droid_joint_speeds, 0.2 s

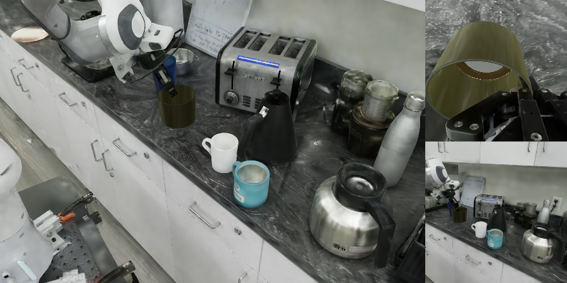R joints 23 3 -1 -139 -32 157 60, 519 196 314, 36 -9 -93, 20 98 -2, 5. Camera 88 -651 925, 43 63 -65, 83 -56 0

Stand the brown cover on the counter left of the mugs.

[-0.01, 0.13, -0.01, 0.00, -0.18, 0.11, 0.18, 1.00]
